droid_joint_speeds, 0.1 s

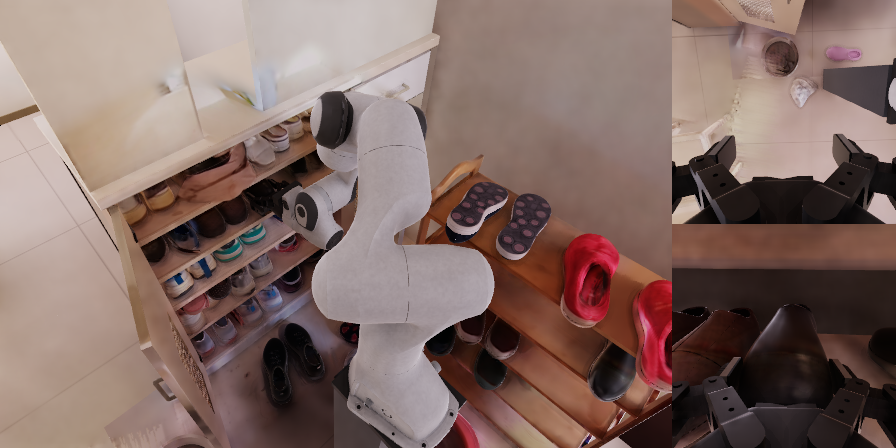R joints -41 68 17 -101 142 112 130, 687 -486 -69, 100 6 -7, 6 -100 0, 74. L joints 0 -40 1 -152 0 113 46, 337 305 314, 1 -1 -100, -100 2 -1, 85. Camera -192 0 862, 49 -45 -75, -68 -74 0

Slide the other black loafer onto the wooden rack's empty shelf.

[-0.23, -0.17, 0.00, -0.55, 0.05, -0.29, -0.22, 0.47, 0.00, 0.00, 0.00, 0.00, 0.00, 0.00, 0.00, 0.00]
